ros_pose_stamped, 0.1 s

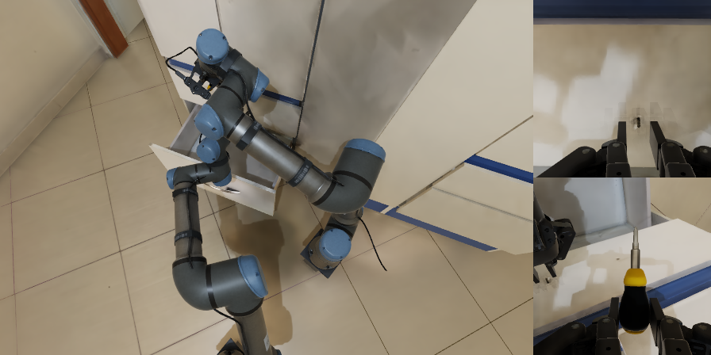R 667 -377 610, 45 -24 -86, 89 20 41, 28. L 604 -443 430, 32 -86 -41, -94 -35 0, 22. Camera 81 4 1301, 27 -30 -91, -74 -67 0
right_pose: {position: {x: 0.6668, y: -0.3768, z: 0.6097}, orientation: {x: 0.629, y: 0.730, z: 0.060, w: 0.260}}
right_gripper: {position: 0.0279}
left_pose: {position: {x: 0.6039, y: -0.4425, z: 0.4297}, orientation: {x: 0.689, y: -0.479, z: 0.445, w: 0.311}}
left_gripper: {position: 0.0222}

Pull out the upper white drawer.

right_pose: {position: {x: 0.6668, y: -0.3766, z: 0.6096}, orientation: {x: 0.630, y: 0.730, z: 0.060, w: 0.260}}
right_gripper: {position: 0.0002}
left_pose: {position: {x: 0.6049, y: -0.4468, z: 0.4268}, orientation: {x: 0.689, y: -0.479, z: 0.445, w: 0.311}}
left_gripper: {position: 0.0220}
